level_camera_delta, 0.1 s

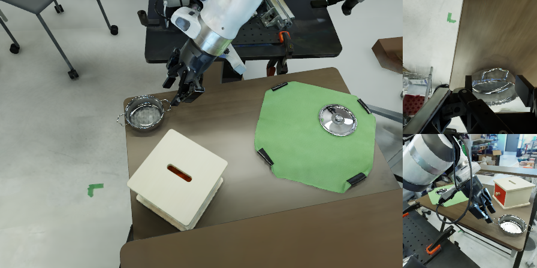R -74 590 421, -52 83 -22, 37 -1 -93, 58. Camera 642, 0 89 46, 100 -1 0

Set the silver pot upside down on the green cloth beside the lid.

R492520491500499501501
